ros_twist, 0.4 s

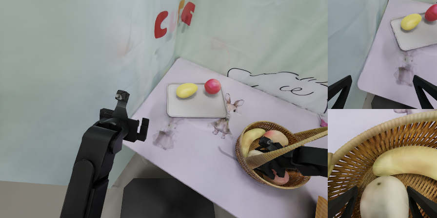R 336 -340 48, 21 43 -88, 82 -56 -8, 78. L 433 133 210, 69 -18 -71, -25 -97 0, 99. Base. Camera 218 24 648, 50 0 -87, 0 -100 0

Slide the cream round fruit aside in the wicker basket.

right_twist: {linear: {x: -0.002, y: 0.000, z: 0.000}, angular: {x: 0.00, y: 0.00, z: 0.00}}
right_gripper: {position: 0.078}
left_twist: {linear: {x: 0.000, y: 0.000, z: 0.000}, angular: {x: 0.00, y: 0.00, z: 0.00}}
left_gripper: {position: 0.099}
cmd_vel: {linear: {x: 0.000, y: 0.000}, angular: {z: 0.000}}
